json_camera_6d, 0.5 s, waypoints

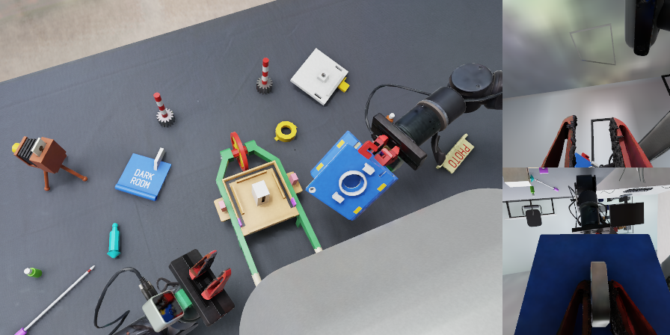R 192 -4 601, -80 60 -6, 56 70 -44, 10. L -44 134 493, 40 -61 -69, 60 74 -31, 23. Camera 783, 0 -41 -91
{"right": {"position": [0.192, -0.004, 0.601], "rotation": [0.224, 0.377, 0.899, 0.564, 0.702, -0.435], "gripper": 0.010}, "left": {"position": [-0.044, 0.134, 0.493], "rotation": [-0.696, 0.288, -0.657, 0.597, 0.741, -0.307], "gripper": 0.023}}

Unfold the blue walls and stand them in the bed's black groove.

{"right": {"position": [0.100, 0.081, 0.519], "rotation": [-0.088, 0.652, 0.753, 0.689, 0.586, -0.427], "gripper": 0.000}, "left": {"position": [-0.043, 0.136, 0.493], "rotation": [-0.706, 0.291, -0.645, 0.592, 0.744, -0.312], "gripper": 0.022}}
